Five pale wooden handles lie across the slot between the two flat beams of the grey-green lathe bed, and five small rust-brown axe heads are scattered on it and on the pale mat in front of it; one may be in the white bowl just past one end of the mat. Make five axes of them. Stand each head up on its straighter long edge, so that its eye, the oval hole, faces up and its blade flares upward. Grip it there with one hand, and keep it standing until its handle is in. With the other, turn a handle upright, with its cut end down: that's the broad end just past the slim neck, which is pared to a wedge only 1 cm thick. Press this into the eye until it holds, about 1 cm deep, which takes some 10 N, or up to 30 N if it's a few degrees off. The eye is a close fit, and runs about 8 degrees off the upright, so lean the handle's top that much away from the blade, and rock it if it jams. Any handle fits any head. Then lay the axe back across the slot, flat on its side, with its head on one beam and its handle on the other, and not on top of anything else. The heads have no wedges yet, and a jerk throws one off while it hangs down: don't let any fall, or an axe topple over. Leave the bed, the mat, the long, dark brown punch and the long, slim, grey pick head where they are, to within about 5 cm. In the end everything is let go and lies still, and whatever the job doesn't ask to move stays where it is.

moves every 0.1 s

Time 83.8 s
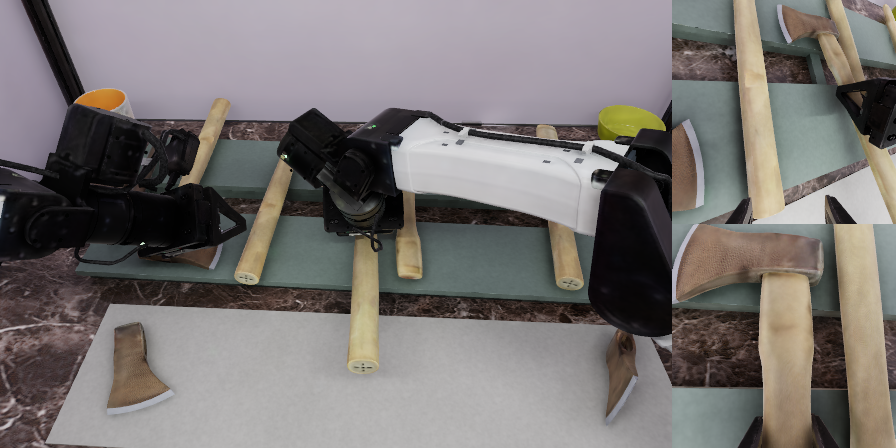C545 R514630381509578562600491496029 L470612360556563553582449474042

R485455524518503507490 L515457514513502488500
R490452518515503508490 L514458514513501489500
R491451516514503508490 L513461512512502490500
R491451516514503509490 L511464510511502492500
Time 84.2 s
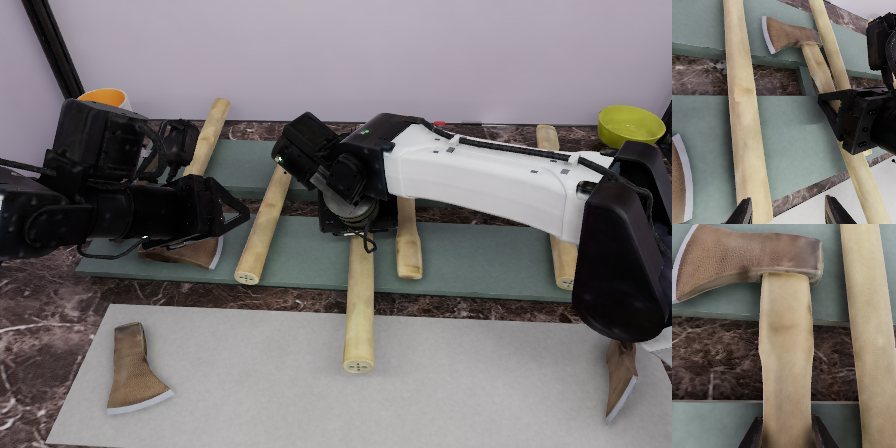C545 R513631383510577563599489497029 L472608362559557556579446472042

R491451516514503509490 L508471508509502494500
R491452516514503509490 L505482505506501496500
R491453516514503509490 L502495502
R491454515513503509490 L500503500
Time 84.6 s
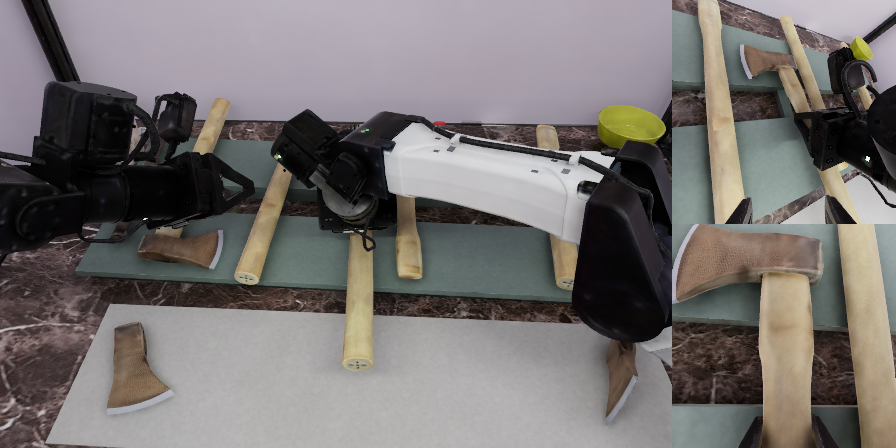C545 R512629384510575566599490496029 L474601364563549560576444466042

R492458513511503508490 L499505499
R495465508508502507490 L498506499
R497476504505502504490 L498506498
R500491500 L499506499
